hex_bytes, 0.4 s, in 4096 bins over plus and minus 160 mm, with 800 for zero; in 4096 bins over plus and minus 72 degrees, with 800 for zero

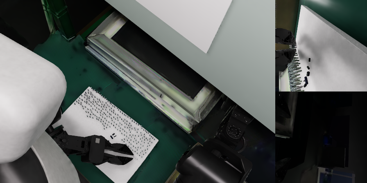R 331 699 321, 53 25 81, 84 -3 -54, 92. L -26 945 121, 79 60 -7, 9 0 100, 7. Camera 975, 0 94 35, 100 0 0

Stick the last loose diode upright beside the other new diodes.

8008008008008008000007BE80A69D800800800EA7
